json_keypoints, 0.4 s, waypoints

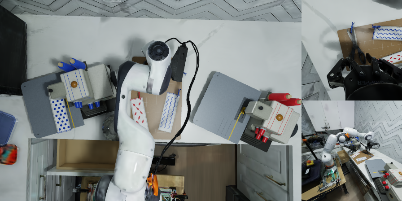R 712 -95 94, -2 -7 -100, -99 13 1, 58. Camera 536 -60 1147, 3 0 -100, 7 -100 0
{"arm": {"points": [714.7, -86.7, 213.8, 751.0, -99.8, 93.8, 674.0, -89.5, 94.5]}}

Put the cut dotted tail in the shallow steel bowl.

{"arm": {"points": [743.1, -151.4, 214.8, 767.3, -194.3, 98.7, 695.0, -165.2, 99.0]}}
